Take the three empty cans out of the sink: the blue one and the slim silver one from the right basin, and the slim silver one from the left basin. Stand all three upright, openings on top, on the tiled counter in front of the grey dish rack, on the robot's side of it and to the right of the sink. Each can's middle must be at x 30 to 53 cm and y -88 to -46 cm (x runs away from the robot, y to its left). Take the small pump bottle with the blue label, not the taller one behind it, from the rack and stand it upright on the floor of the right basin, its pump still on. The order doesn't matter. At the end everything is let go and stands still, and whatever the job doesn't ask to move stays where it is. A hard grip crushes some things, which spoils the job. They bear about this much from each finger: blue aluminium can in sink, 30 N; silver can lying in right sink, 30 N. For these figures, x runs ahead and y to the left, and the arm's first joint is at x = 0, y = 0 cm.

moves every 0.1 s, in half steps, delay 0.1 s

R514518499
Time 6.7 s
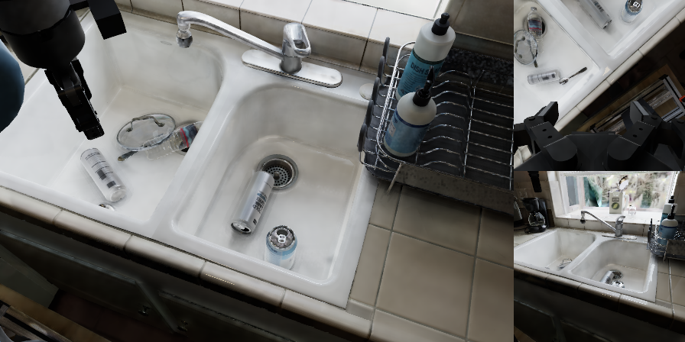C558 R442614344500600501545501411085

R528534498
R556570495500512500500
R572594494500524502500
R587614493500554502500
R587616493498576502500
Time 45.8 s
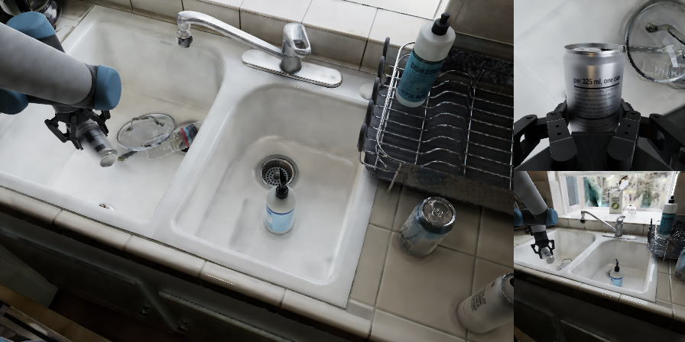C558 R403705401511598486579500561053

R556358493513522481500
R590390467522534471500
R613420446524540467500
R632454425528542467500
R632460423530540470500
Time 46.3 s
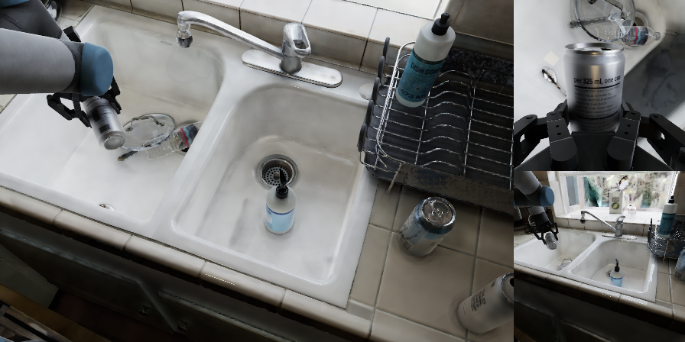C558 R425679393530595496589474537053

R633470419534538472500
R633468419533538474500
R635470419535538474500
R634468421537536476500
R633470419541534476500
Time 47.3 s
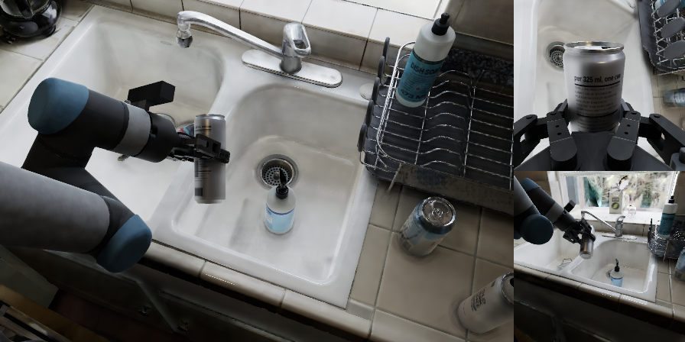C558 R486664356568570522572442460053

R633488419549524485500
R633492417549522487500
R633494417551520487500
R633494419551520487500
R633494419553516489500
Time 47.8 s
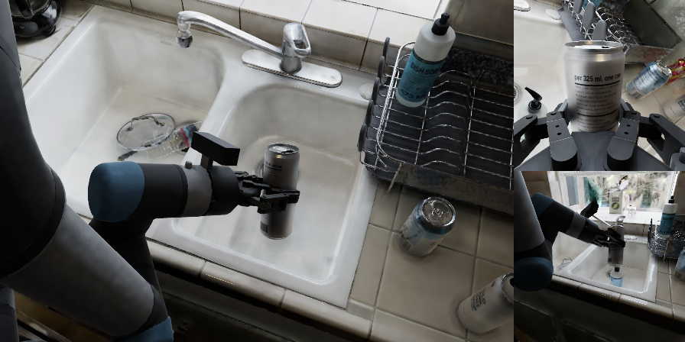C558 R517661337581549533555457429053

R635494419555514489500
R635494417555512489500
R635494419555510491500
R628494423548508493500
R624496427542504494500
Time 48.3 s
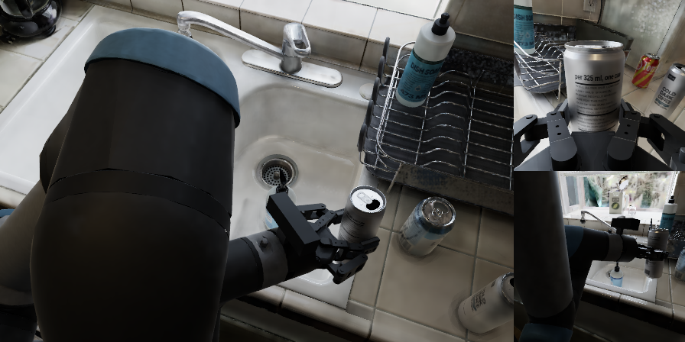C558 R547658319588526541545487412053

R606510436530502496500
R593522443520500497500
R562542461510500501500
R543552474
R521552487
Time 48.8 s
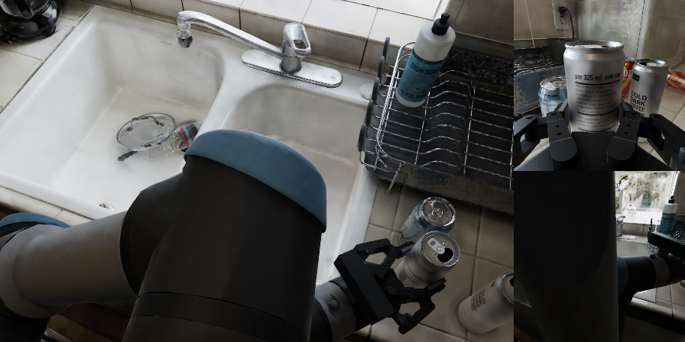C558 R566663307588518543544499410053

R514542493
R506526498
R502514500
R500506500
R500504500
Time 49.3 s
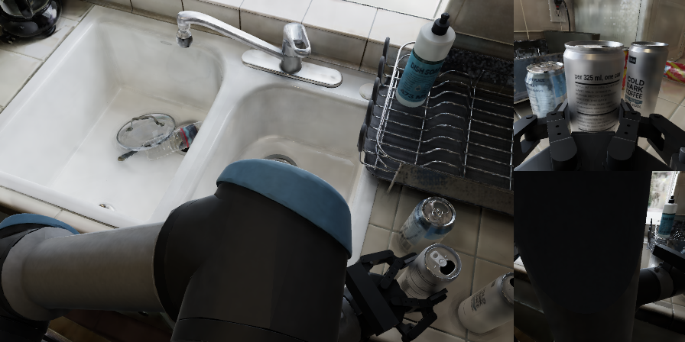C558 R567668306588518543544500410053

R500504502
R500504502
R500504502
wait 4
R500502500
R500504500
R500506500
R500506500
R500506500
R500506500
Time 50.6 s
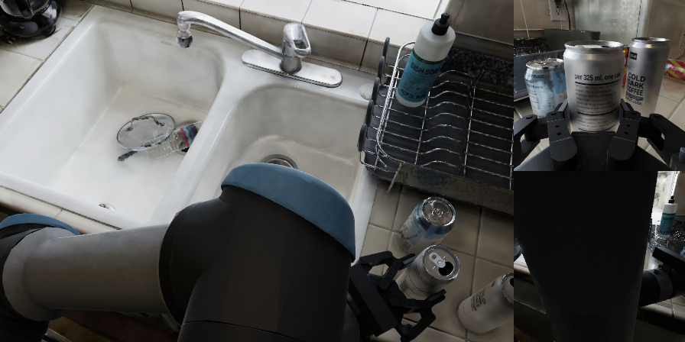C558 R567669306588518543544500410053

R500506500
hold
R500502500
R500504500
R500506500
R500500500
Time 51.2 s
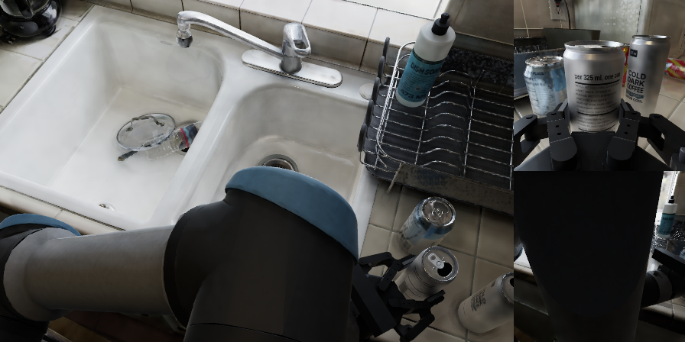C558 R567670306588518543544499410053

hold
hold
hold
hold
R500498500500500500532
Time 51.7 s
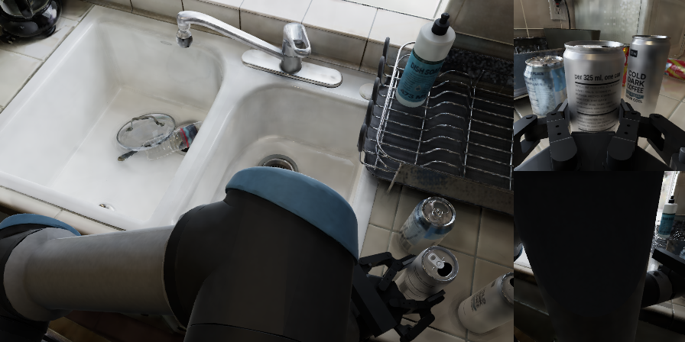C558 R567670306588518543544500410053

R498498500500500500532
R498498500500500500531
R498498500500500500519
R486488493500500498507
R471478484
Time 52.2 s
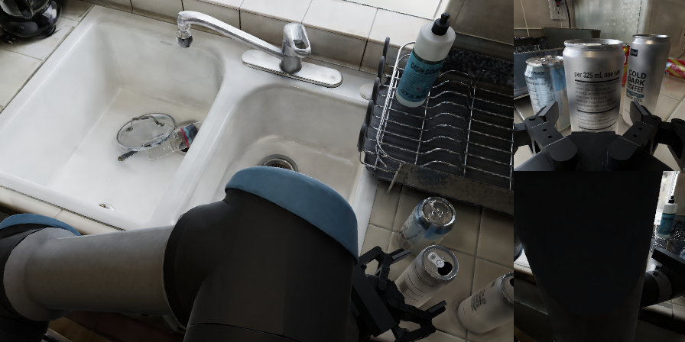C558 R567670306588518543544500410084

R451454475
R442436469
R453418475
R473414485
R492422496
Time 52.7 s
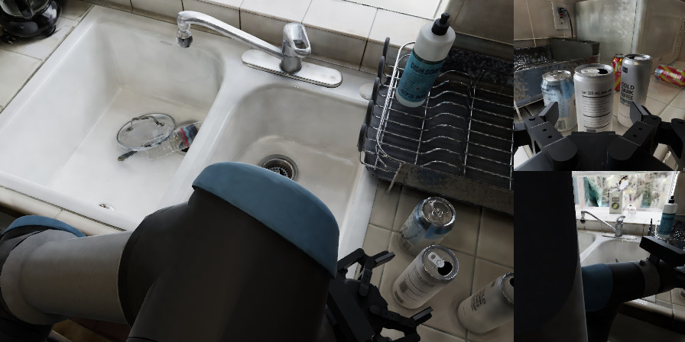C558 R557656301588518543544500410084

R494434498
R498452498
R498462498
R500482498
R498492498
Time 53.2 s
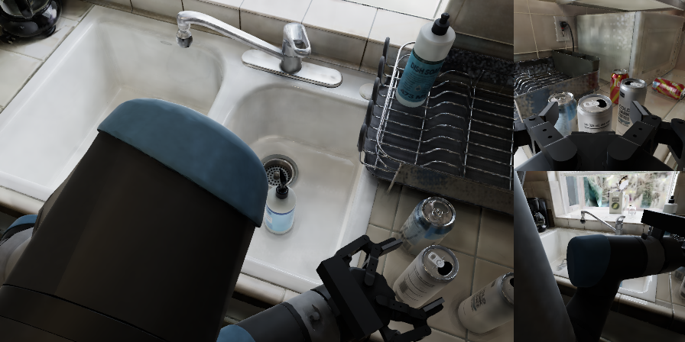C558 R556645301588518543544500410084

hold
hold
hold
hold
hold
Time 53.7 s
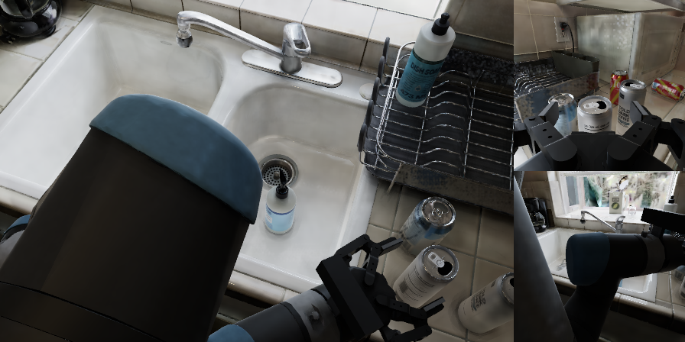C558 R556645301588518543544500410084

hold
hold
hold
hold
hold
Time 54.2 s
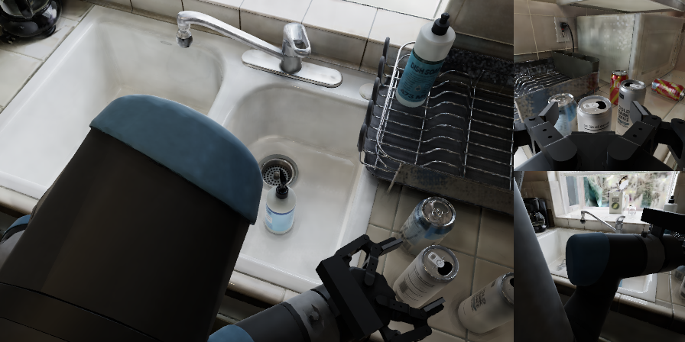C558 R556645301588517543544500410084

hold
hold
hold
hold
hold
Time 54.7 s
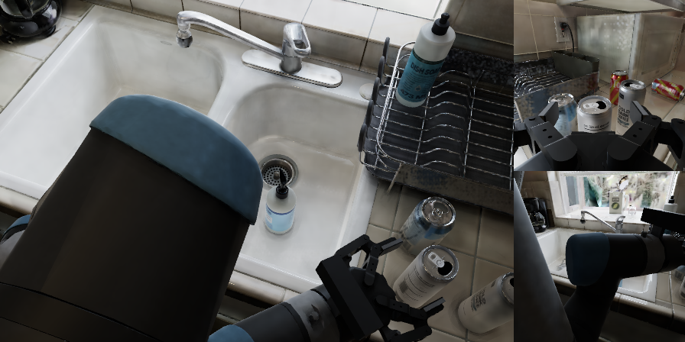C558 R556645301588517543544500410084

done
